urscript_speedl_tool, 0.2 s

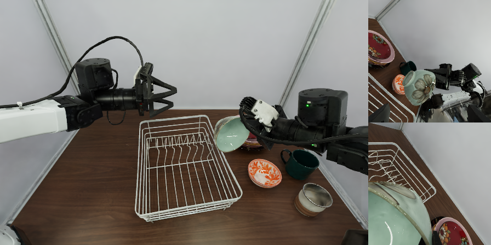R 181 309 382, -55 36 76, 55 -52 65, 4. L -39 241 402, 98 8 19, 17 -83 -53, 84. Camera 582, 0 63 77, 100 0 0

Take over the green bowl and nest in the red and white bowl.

speedl(in_tool([-0.100, 0.024, -0.012, 0.14, -0.53, 0.41]), a=5) # right
rq_move(255) # right
speedl(in_tool([0.017, 0.008, -0.031, 0.13, 0.08, 0.08]), a=5) # left
rq_move(27) # left
